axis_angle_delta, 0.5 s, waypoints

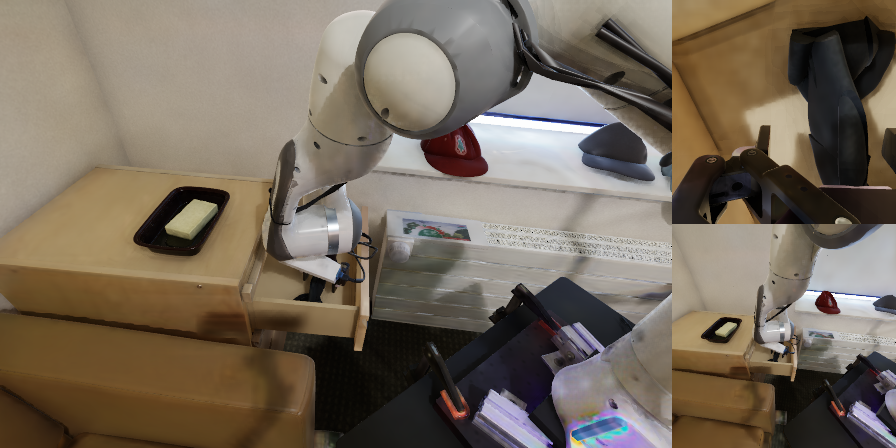R 537 116 -149, 0 0 -100, 85 53 0, 81. Camera 76 408 525, 62 -44 -65, -54 -84 6

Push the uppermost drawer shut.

position: -0.6 -0.7 13.5; rotation: 0.01 0.70 -0.71 0.1; gripper: 8.1
